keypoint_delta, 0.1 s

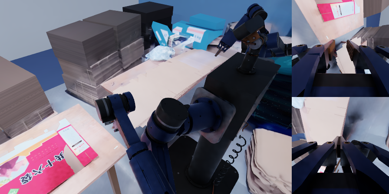R 506 542 1109, -32 93 18, 78 37 -50, 0. L -153 614 527, -31 83 46, -34 -54 77, 28. Camera 887, 0 65 76, 100 0 0

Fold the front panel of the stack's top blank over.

R479529496512509478505504467 L506542514500504497530505505
